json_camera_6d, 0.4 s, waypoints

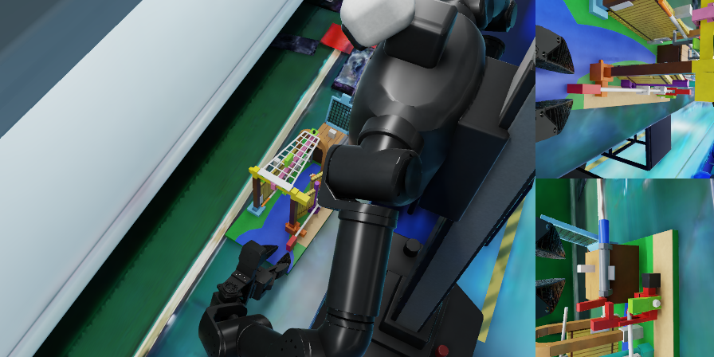R 251 -121 1430, -69 -7 72, -57 68 -47, 20. L 33 186 1323, 50 -33 80, 82 47 -32, 27. Camera 1265, 0 -56 -83
{"right": {"position": [0.251, -0.121, 1.430], "rotation": [0.456, 0.732, 0.506, -0.566, 0.677, -0.470], "gripper": 0.020}, "left": {"position": [0.033, 0.186, 1.323], "rotation": [0.271, -0.817, -0.509, 0.823, 0.471, -0.318], "gripper": 0.027}}

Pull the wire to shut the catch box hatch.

{"right": {"position": [0.251, -0.120, 1.429], "rotation": [0.455, 0.731, 0.508, -0.566, 0.678, -0.469], "gripper": 0.020}, "left": {"position": [0.027, 0.191, 1.314], "rotation": [0.280, -0.821, -0.497, 0.823, 0.472, -0.317], "gripper": 0.027}}
